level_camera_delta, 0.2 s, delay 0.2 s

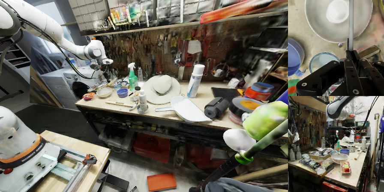R -384 333 785, -2 100 -3, -69 1 72, 8. Camera 449, -4 57 82, 100 8 0

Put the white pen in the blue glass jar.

R539463514517500483492
